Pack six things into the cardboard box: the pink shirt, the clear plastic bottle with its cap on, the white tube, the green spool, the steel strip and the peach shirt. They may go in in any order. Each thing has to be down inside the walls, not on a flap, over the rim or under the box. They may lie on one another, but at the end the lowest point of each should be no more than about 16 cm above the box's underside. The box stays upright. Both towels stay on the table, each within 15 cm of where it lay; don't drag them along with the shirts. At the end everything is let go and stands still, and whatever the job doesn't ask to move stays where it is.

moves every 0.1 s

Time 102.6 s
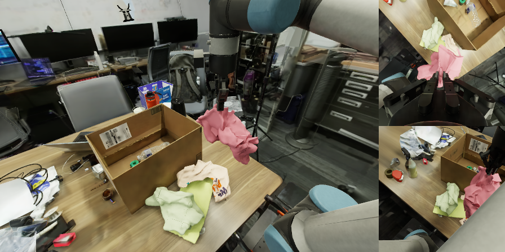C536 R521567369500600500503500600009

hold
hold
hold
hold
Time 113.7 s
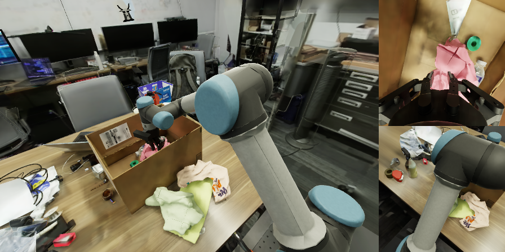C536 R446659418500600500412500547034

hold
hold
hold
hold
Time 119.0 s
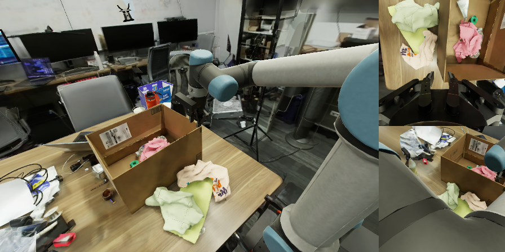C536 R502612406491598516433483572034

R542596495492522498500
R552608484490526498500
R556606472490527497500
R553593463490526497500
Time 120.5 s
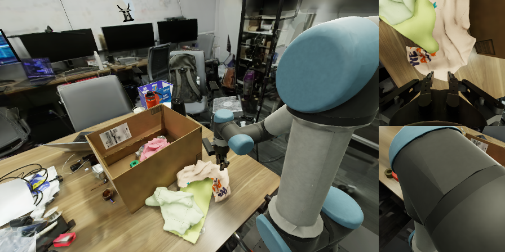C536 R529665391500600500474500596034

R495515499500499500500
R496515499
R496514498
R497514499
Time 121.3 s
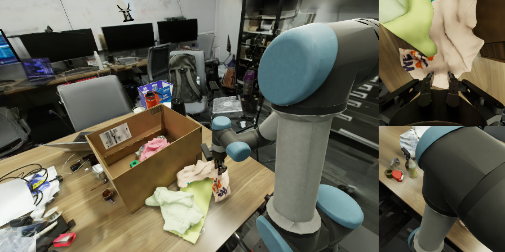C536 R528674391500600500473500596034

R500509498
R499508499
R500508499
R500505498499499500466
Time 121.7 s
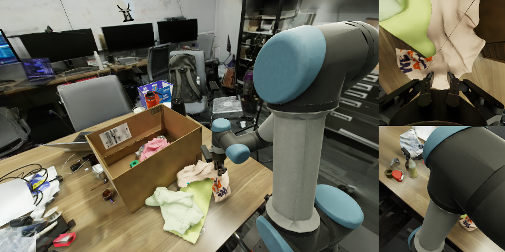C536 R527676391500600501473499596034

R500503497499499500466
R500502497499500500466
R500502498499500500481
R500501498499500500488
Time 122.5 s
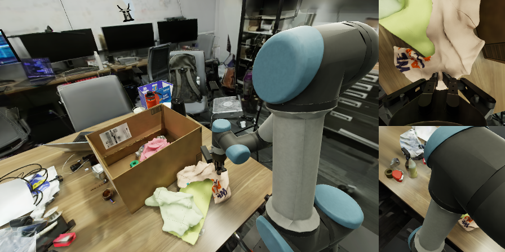C536 R527677391500600500472500596012

hold
hold
R500494499
R500488499
R500483500
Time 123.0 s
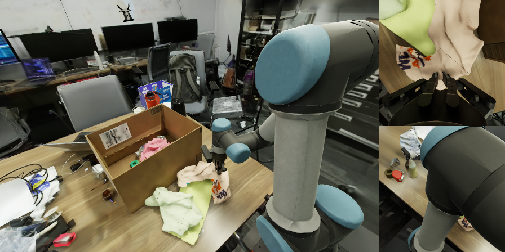C536 R528675390500600499472501596011

R499481502
R499486503
R499491503501500500490
R499496503501500500490
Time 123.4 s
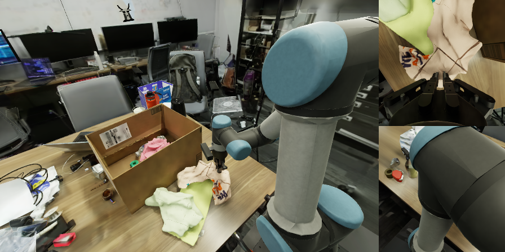C536 R528672390500600499472502596010

R499496503501500501490
R498496504
R498496504
R499497503
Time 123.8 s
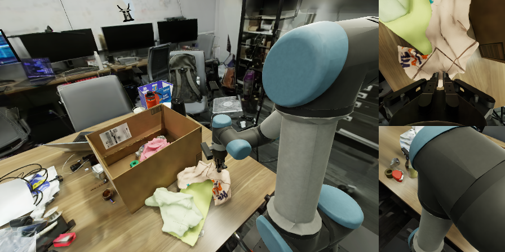C536 R528671390500600499472501596010

R499498501
hold
hold
hold
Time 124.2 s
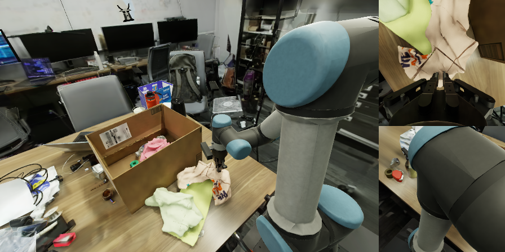C536 R528671391500600499472500596010

hold
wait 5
R499498501
R493491505
R485481510
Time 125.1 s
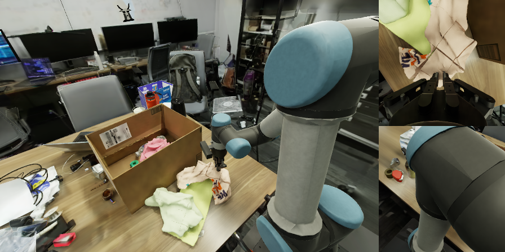C536 R526669392499600500472500596010

R476470514
R470459514
R464447513
R459436510
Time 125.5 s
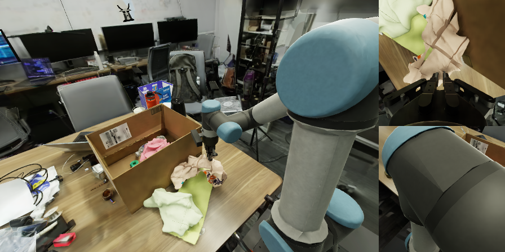C536 R515654397499600500472500596010

R457426505
R457417497
R459409488
R462404479
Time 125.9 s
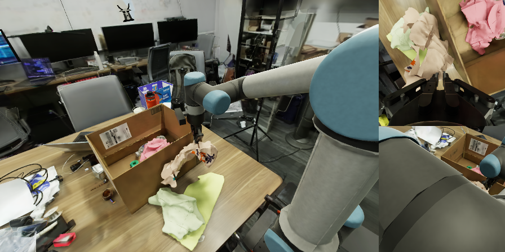C536 R500623395500600500472500596010

R468403470
R476406464
R483410459
R490418458
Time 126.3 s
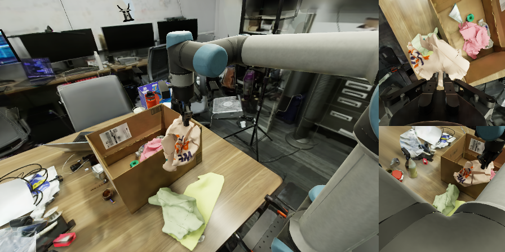C536 R491589383499600500472500596010

R496428459
R500441464
R502456471
R502474481
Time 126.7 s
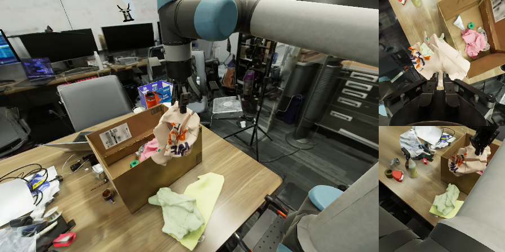C536 R491569370499600500472500596010

R501489491
R501497498
R500500500
hold
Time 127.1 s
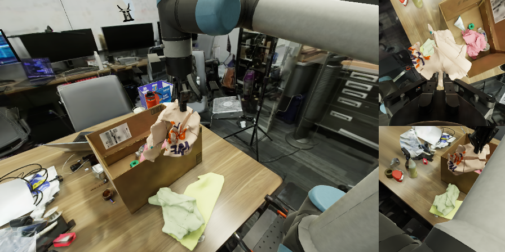C536 R491567369499600500472500596010

hold
hold
hold
hold
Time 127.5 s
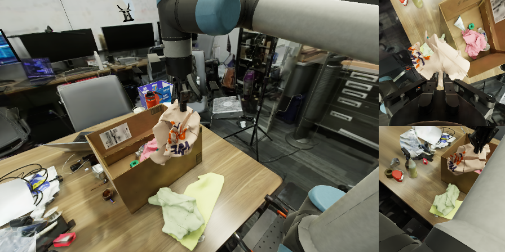C536 R491567369499600500472500596010

hold
hold
hold
hold
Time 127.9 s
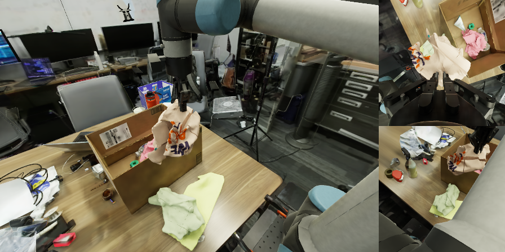C536 R491567369499600500472500596010

hold
hold
hold
hold
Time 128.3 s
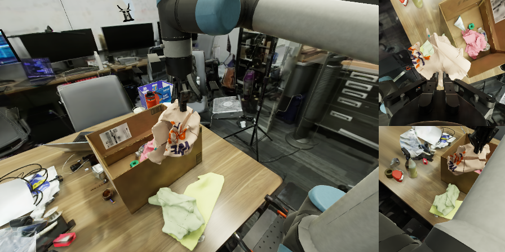C536 R491567369499600500472500596010

hold
hold
hold
hold
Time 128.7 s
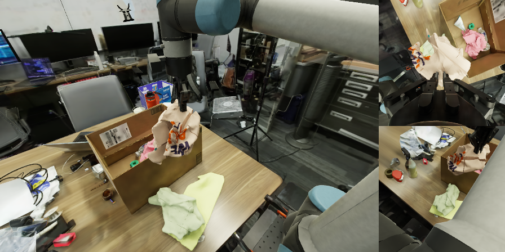C536 R491568369499600500472500596010

hold
R491499508501501500490
R468496530503504501490
R437497558505507502490
R413502577507510503490
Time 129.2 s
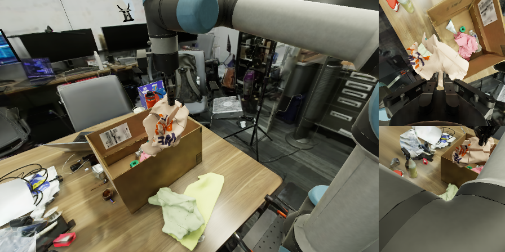C536 R477567382498600504478496597010

R406512580507510504490
R415518569506510504490
R442517546504506503490
R472509521502503501490
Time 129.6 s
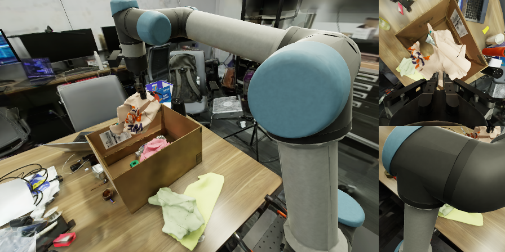C536 R450572404495599511489489599010

R493503505
hold
hold
hold
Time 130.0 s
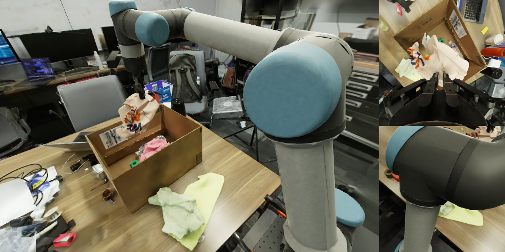C536 R449572405495599511489489599010

hold
hold
hold
hold
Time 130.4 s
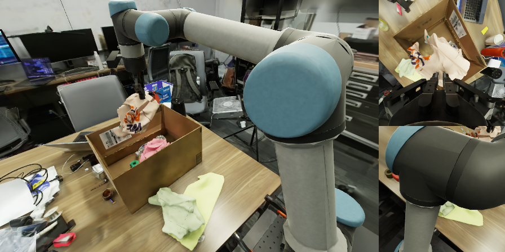C536 R449572405495599511489488599010

hold
hold
hold
hold
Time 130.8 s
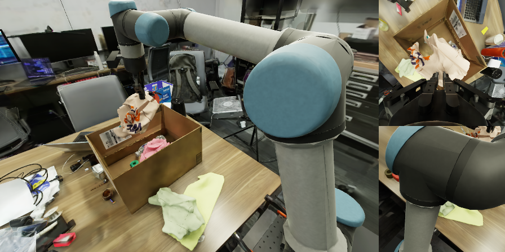C536 R449572405495599511489488599010

hold
hold
R495516504499503500490
R482557512497509500490
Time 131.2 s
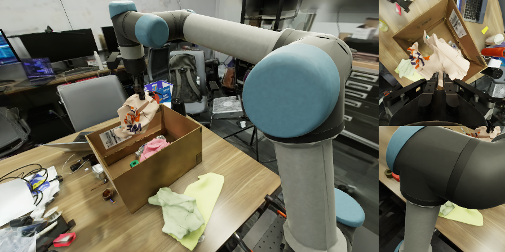C536 R448576406495599511491489599010

R469611518495517499490
R466653517493523499490
R479607509495516499490
R487606502495516499490
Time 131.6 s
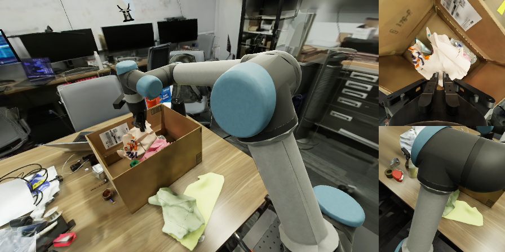C536 R439617411498600505513496599010

R493599497495515498490
R495603495495516498490
R499548496497507499490
R500512498
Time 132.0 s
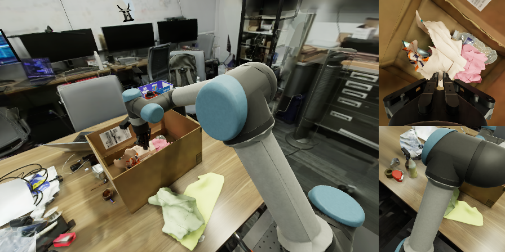C536 R437646410500600500527500596010

hold
hold
hold
hold
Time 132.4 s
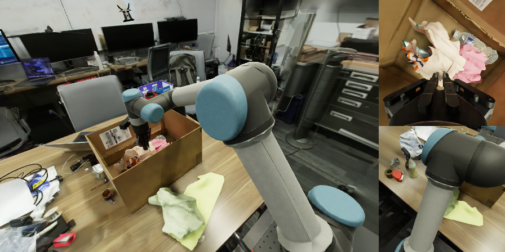C536 R437646410500600500527500596010

R500500500500500500525
R500500501500500500525
R500500501500500500525
R500500500500500500515
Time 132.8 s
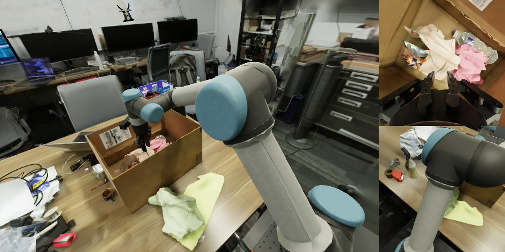C536 R437646410500600500527500596033

hold
hold
hold
hold
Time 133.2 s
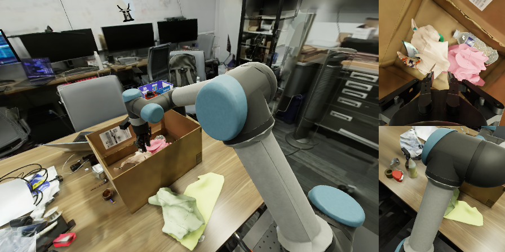C536 R437646410500600500527500596034

hold
hold
hold
hold
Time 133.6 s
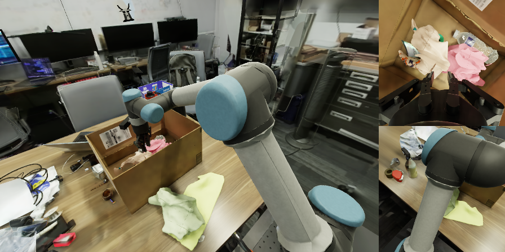C536 R437646410500600500527500596034

R500496500
R500493500
R500487500
R500482501
R499478501
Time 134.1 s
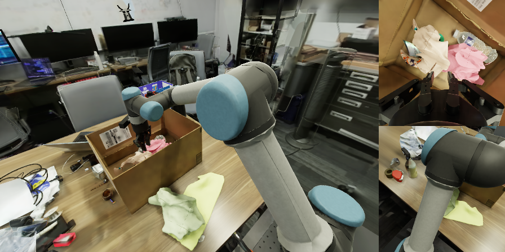C536 R437644409501600499527501596034

R499479501
R499480501
R499485501
R499489501
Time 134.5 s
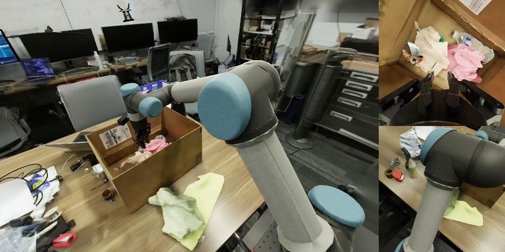C536 R437640410501600499527501596034

R499492501
R499492501
R499492501
R500492501
R500495500
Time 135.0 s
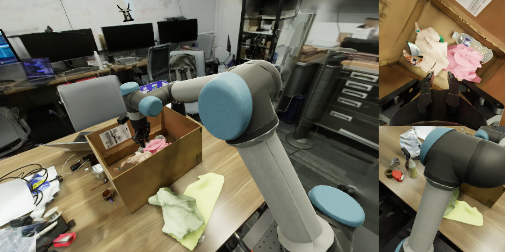C536 R437639410500600500527500596034

R500497500
hold
hold
R501487501
R504458503
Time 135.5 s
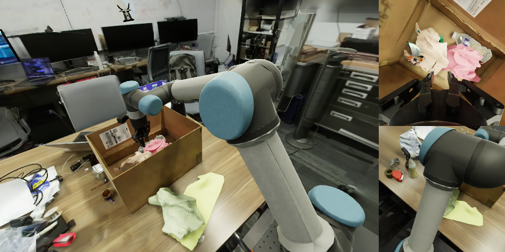C536 R437636410500600500527500596034

R510421504
R516398502
R520400498
R516428496
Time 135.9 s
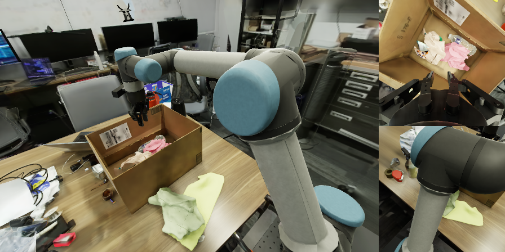C536 R442603410500600500527500596034

R509466498
R503491500
hold
hold
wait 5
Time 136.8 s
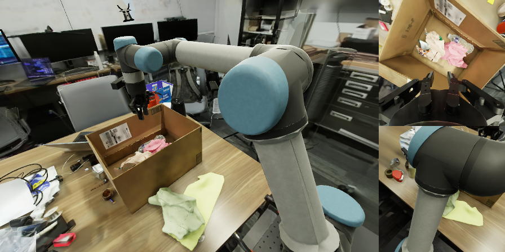C536 R444598409500600500527500596034

R500501500500500500540
R500501500500500500540
R500500500500500500540
R500500500500500500538
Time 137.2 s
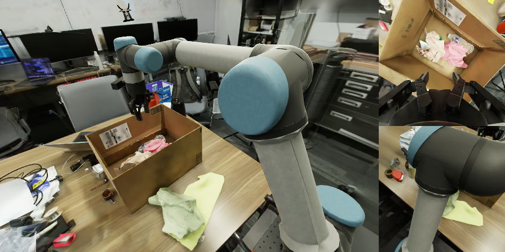C536 R444598409500600500527500596065

R500500500500500500526
R500500500500500500514
hold
hold
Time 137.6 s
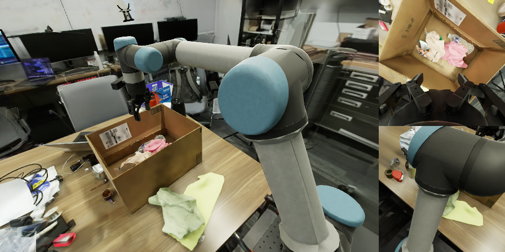C536 R444598409500600500527500596085

hold
hold
hold
hold
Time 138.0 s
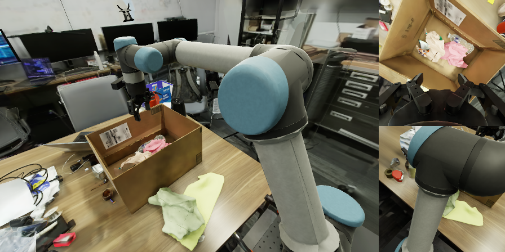C536 R444598409500600500527500596085

hold
hold
hold
hold
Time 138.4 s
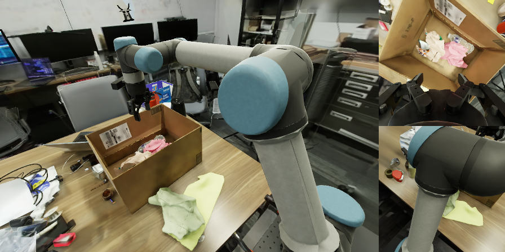C536 R444598409500600500527500596085

hold
hold
hold
hold
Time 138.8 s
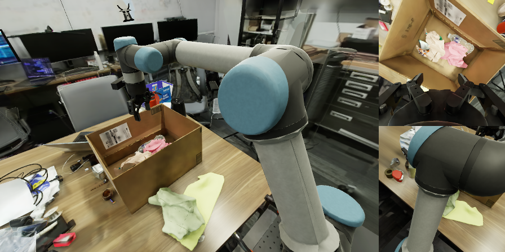C536 R444598409500600500527500596085

done
